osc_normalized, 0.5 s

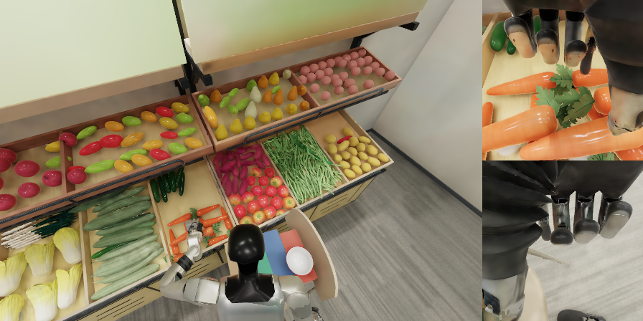R -48 -278 147, 27 54 -80, -2 83 56, 72, tips -17 -65 142, -16 -158 135, 5 -90 98, 16 -92 90, 31 -99 81. L 305 255 364, 1 -8 -100, 93 38 -2, 60, tips -22 70 139, -21 145 134, -3 95 93, 11 100 86, 25 101 78. Camera -73 7 1411, 63 1 -78, -3 -100 -3

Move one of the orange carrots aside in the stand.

[0.000, 0.000, 0.000, 0.000, 0.000, 0.000, -1.00, 0.000, 0.000, 0.000, 0.000, 0.000, 0.000, 0.000, 0.000, 0.000, 0.000, 0.000, 0.000, 0.000, 0.000, 0.000, 0.003, -0.044, -0.341, 0.000, 0.000, 0.000, -0.55, 0.000, 0.000, 0.000, 0.000, 0.000, 0.000, 0.000, 0.000, 0.000, 0.000, 0.000, 0.000, 0.000, 0.000, 0.000]
